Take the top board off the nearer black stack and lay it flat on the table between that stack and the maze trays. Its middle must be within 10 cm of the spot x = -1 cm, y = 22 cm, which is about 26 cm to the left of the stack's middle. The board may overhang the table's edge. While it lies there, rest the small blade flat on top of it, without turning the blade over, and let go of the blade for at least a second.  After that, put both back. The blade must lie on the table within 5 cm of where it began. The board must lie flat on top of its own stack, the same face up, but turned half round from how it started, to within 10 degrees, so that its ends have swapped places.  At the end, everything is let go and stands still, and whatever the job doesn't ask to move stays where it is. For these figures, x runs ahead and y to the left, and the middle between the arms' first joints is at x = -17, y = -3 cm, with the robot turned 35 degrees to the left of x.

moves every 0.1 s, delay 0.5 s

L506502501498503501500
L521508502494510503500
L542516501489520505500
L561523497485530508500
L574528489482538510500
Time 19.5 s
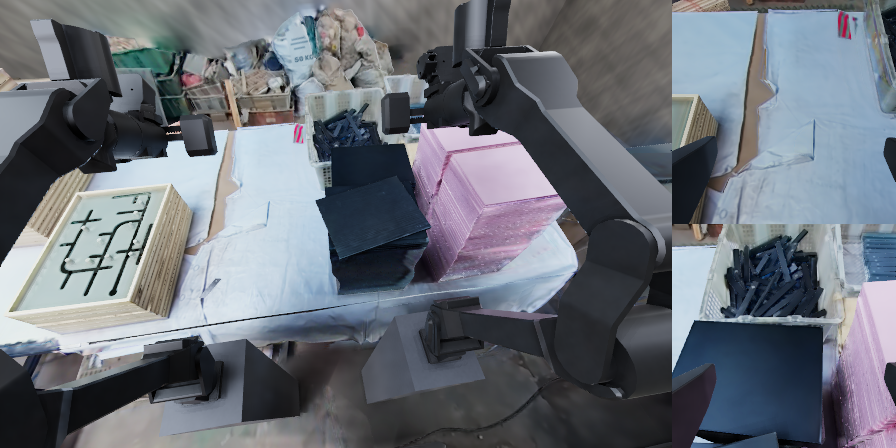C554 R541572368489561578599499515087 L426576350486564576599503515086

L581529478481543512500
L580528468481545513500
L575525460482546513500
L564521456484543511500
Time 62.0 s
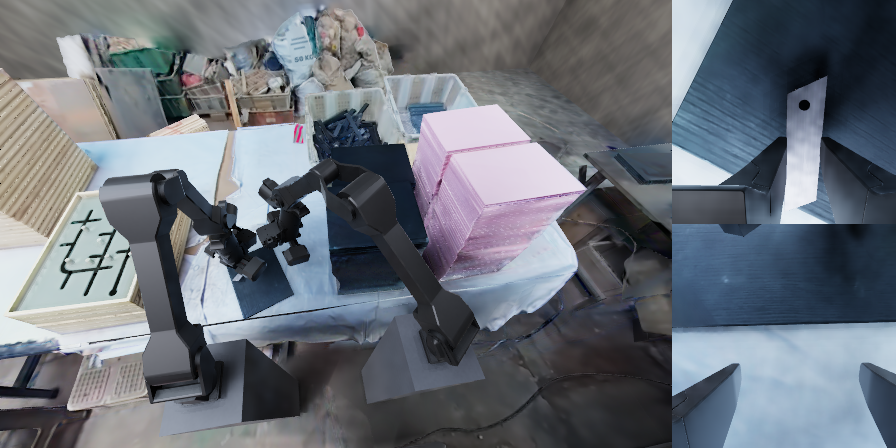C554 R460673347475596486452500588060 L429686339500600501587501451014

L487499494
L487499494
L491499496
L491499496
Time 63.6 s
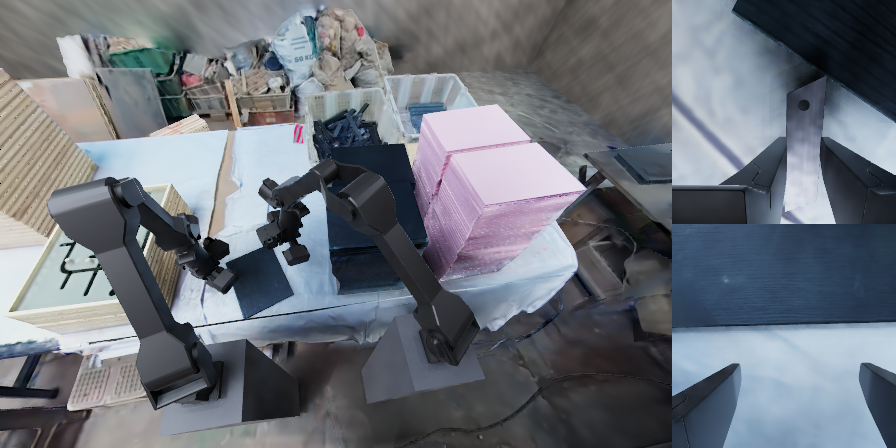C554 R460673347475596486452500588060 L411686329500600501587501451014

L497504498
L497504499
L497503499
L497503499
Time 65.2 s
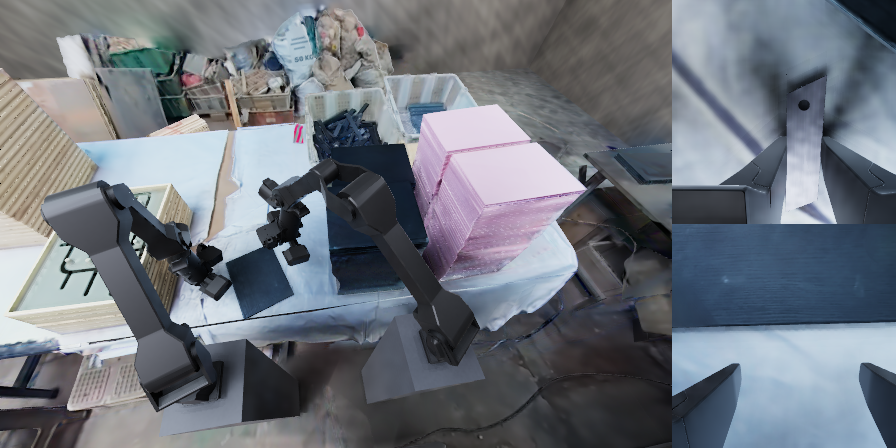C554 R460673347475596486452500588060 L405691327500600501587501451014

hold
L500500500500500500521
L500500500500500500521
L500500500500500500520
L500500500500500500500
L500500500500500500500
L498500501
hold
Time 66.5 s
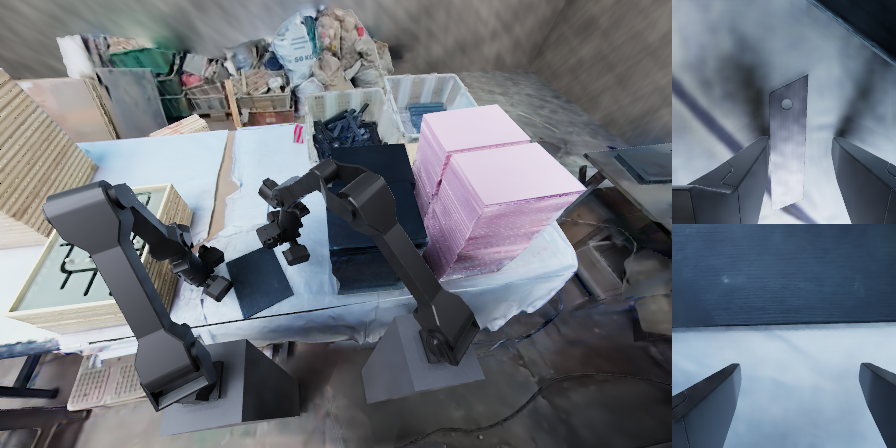C554 R460673347475596486452500588060 L407691326502600501587499451032

L518479486512520503500
L520478484513521504500
L521479483513521505500
L519481484512519505500
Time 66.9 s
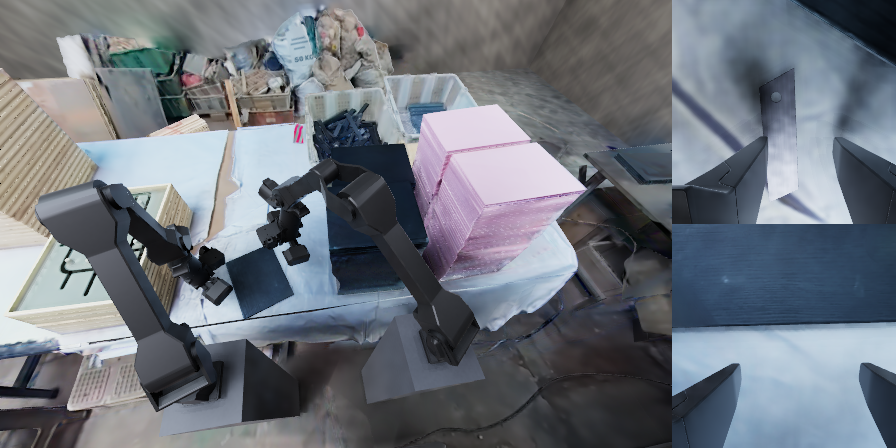C554 R460673347475596486452500588060 L409688324500600506582503443033

L517484485510516505500
L513488487508513505500
L508492492505508503500
L504496497502503501500
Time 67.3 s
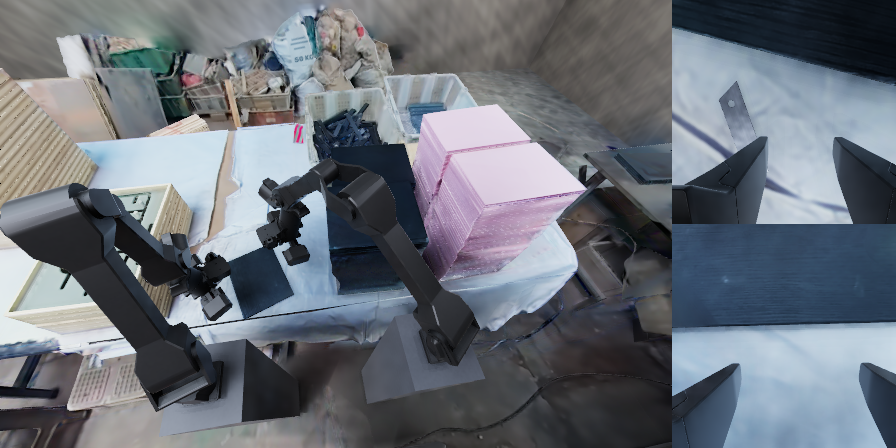C554 R460673347475596486452500588060 L416680318500597524563518425033

hold
hold
hold
hold
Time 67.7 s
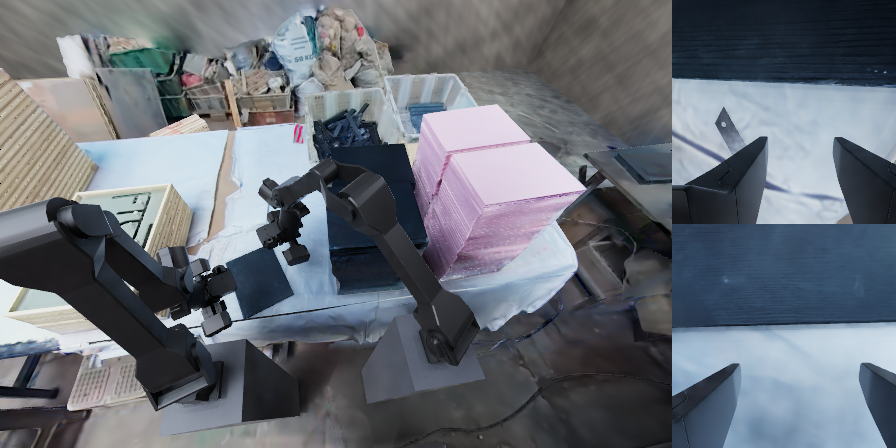C554 R460673347475596486452500588060 L423674312501593537544533416033

hold
hold
hold
hold
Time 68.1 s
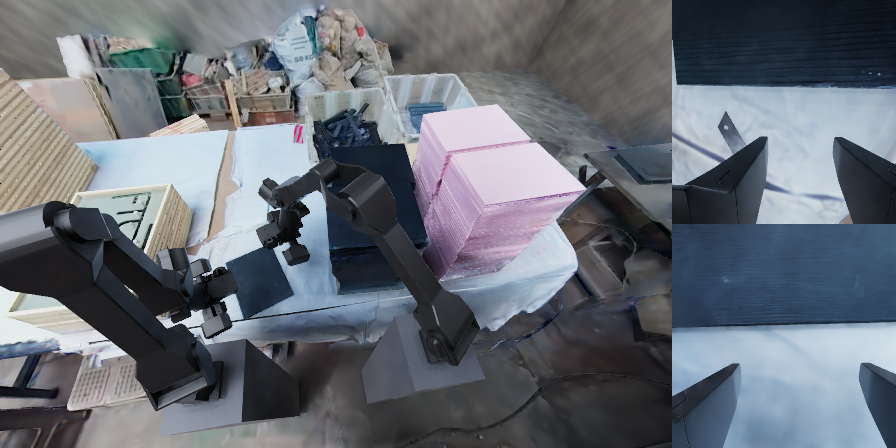C554 R460673347475596486452500588060 L423673312501593537544533416033

R499505498 L499505503500500500467
R498510498 L499510507500500500467
R498513497 L498512510500500500481
R498512498 L499512510
R498512498 L499511510
R498512498 L499511510
R499508500 L499507507
R498507500 L499507506
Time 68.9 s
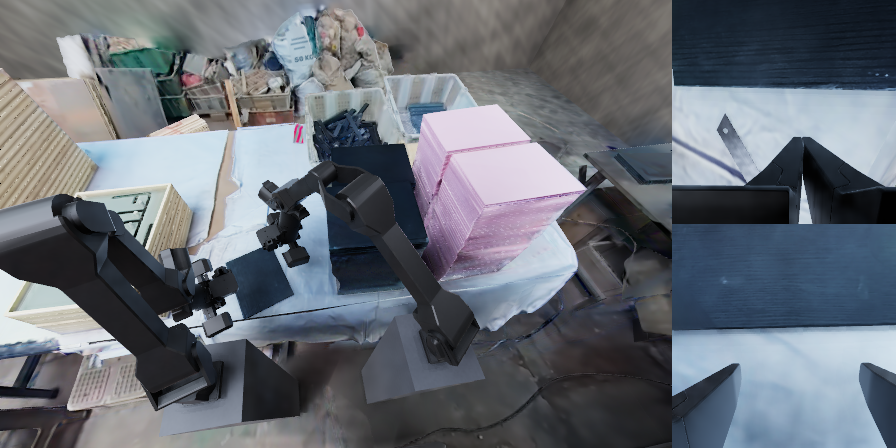C554 R459676346475596486452500588060 L423676314501593537544533416000

R498507499 L499508507501499500500
R497508499500499500500 L499508508
R498508499 L499508506
R499507500 L499507506
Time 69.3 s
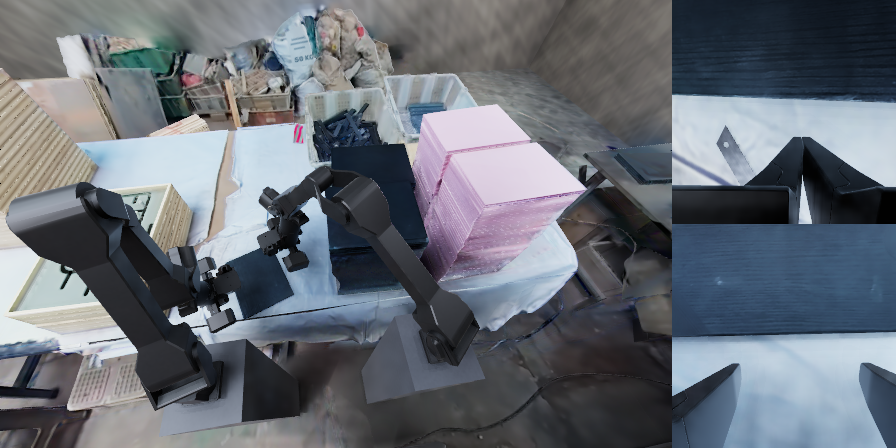C554 R459680345475596486452501588060 L423680317501593537544533416000

R499506499 L500506505
R499506499 L500506505
R499506499 L499505505
R498504500 L500505504
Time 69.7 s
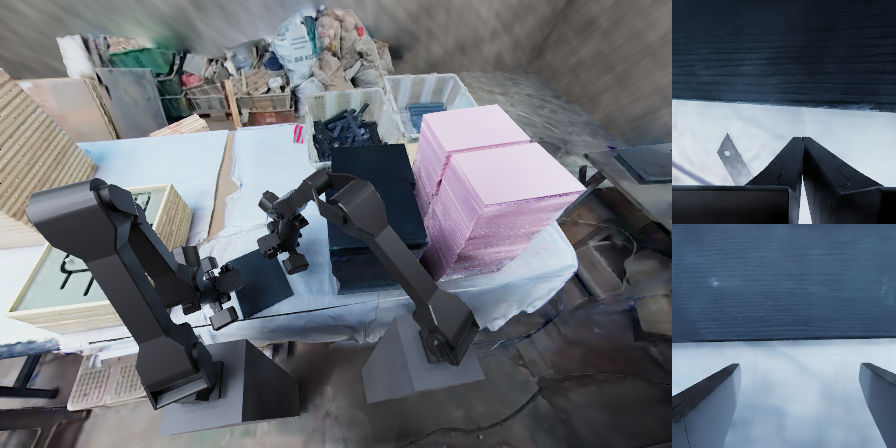C554 R458683345475596486452501588060 L422683320500593537545533417000

R499504500 L500504503
R499504500 L499504504
R499504500 L499504503
R499503500 L500503503
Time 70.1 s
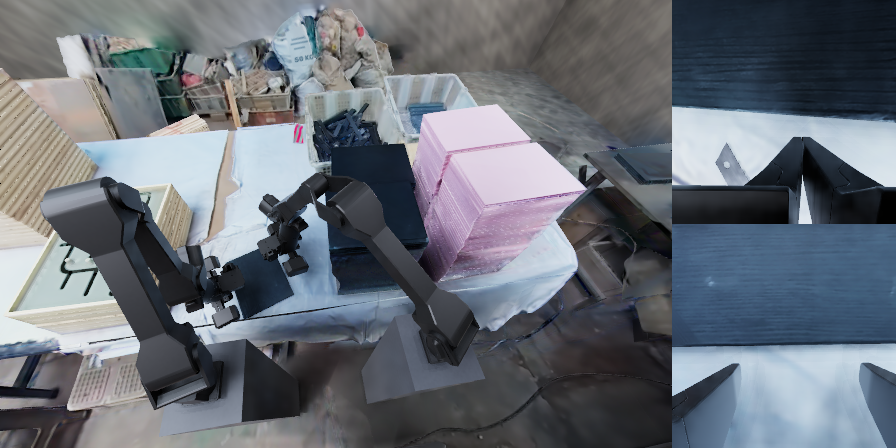C554 R458686344475596485452501588060 L422686321501593537544533417000

R499503501 L500504502
R499504501 L500504501
R500504500 L500505500
R499504500 L500505501
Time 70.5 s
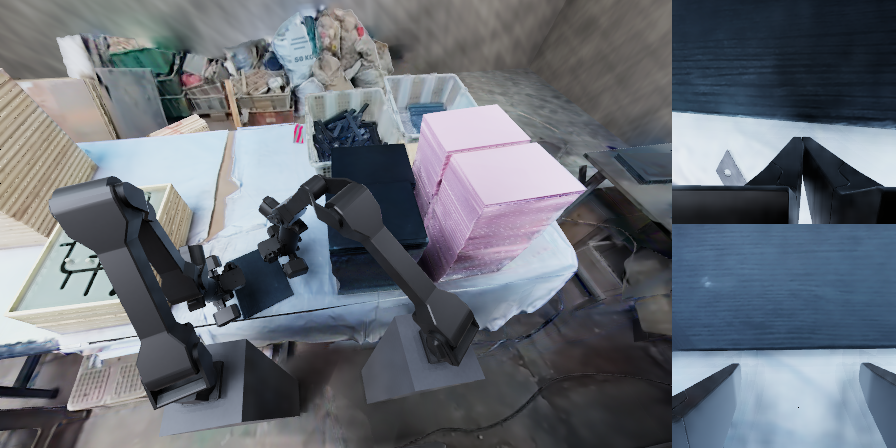C554 R458688344475596485452501587060 L422687323501593537544533417000

R500504500 L500505501
R500505501 L499504501
R500503501 L499504501
R499502500 L499502501
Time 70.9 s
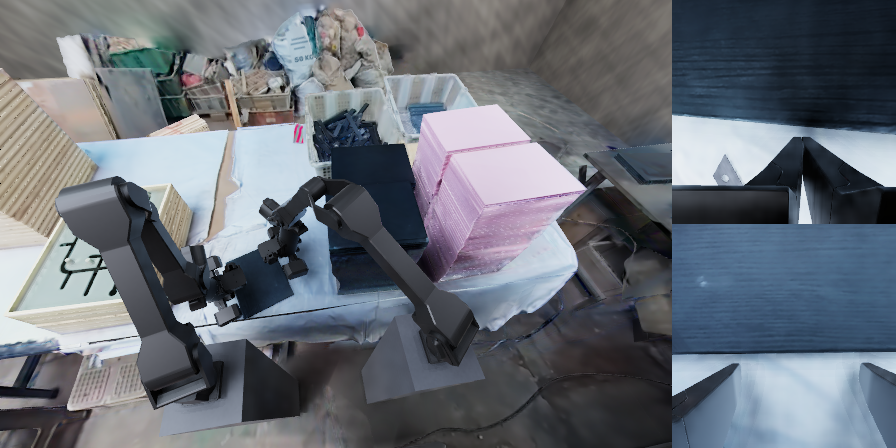C554 R457689344475596485452501587060 L422689323500593537545533417000

L499501502
hold
hold
hold
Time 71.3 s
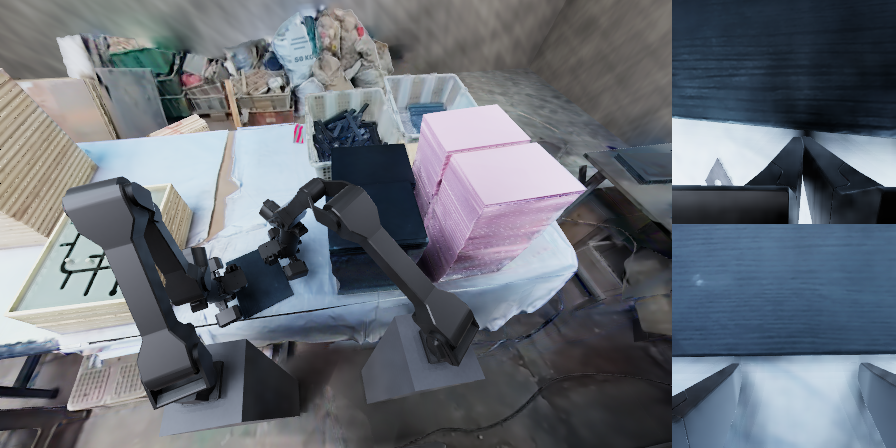C554 R457690344475596485452501587060 L422690323500593537545533417000

hold
L500501502
hold
hold
R501502500
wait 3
R500501500 L500500501
R500500500 L500498502
R498500500 L502499502
R495501498 L504500503
R494499496 L506500504
R493498495 L506498505
R491497495 L508498505
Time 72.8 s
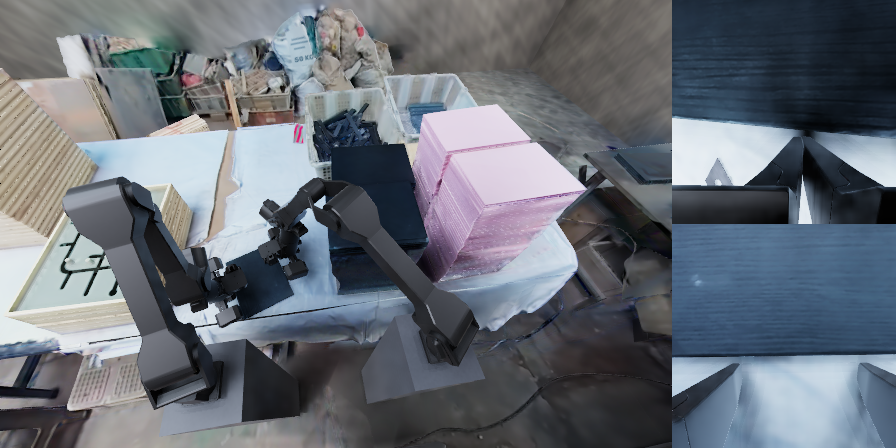C554 R457690344475596485452501588060 L422690323500593537545533417000

R490496495 L509497506
R491497495 L507498506
R492496495 L507498504
R492496495500498503500 L506497504
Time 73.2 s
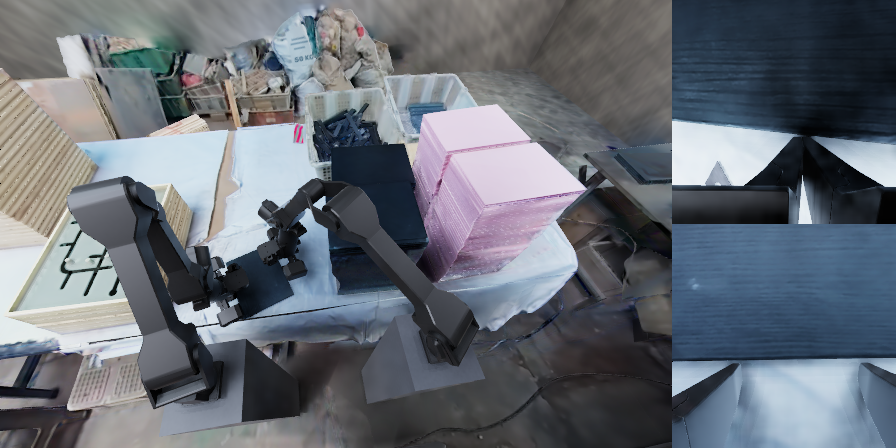C554 R457690344477596487452501588060 L423690323498593536545533417000

R492489496500498503500 L506492503501502498500
R492484496 L506487504501502498500
R491481496 L506484504502501498500
R491480497 L505484504502501498500
